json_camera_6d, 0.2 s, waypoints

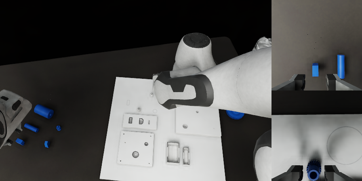R 158 19 853, 0 53 85, 100 7 -5, 29. L -380 141 739, 1 53 85, 42 -77 48, 29. Camera 765, 0 -53 -85
{"right": {"position": [0.158, 0.019, 0.853], "rotation": [0.090, -0.842, 0.531, 0.996, 0.075, -0.051], "gripper": 0.029}, "left": {"position": [-0.380, 0.141, 0.739], "rotation": [-0.910, -0.349, 0.226, 0.415, -0.774, 0.479], "gripper": 0.029}}

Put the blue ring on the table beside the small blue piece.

{"right": {"position": [0.158, 0.021, 0.851], "rotation": [0.091, -0.843, 0.530, 0.996, 0.075, -0.051], "gripper": 0.029}, "left": {"position": [-0.380, 0.142, 0.738], "rotation": [-0.911, -0.345, 0.225, 0.412, -0.772, 0.484], "gripper": 0.029}}
